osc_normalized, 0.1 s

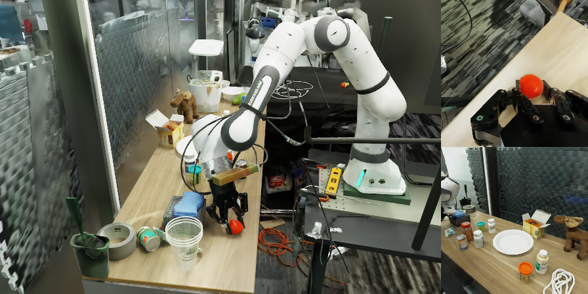R 391 467 19, -42 35 -84, 65 76 0, 39. Camera 201 1320 769, 23 -85 -48, -96 -27 0

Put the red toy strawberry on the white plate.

[0.000, 0.000, 0.000, 0.000, 0.000, 0.000, 1.00]
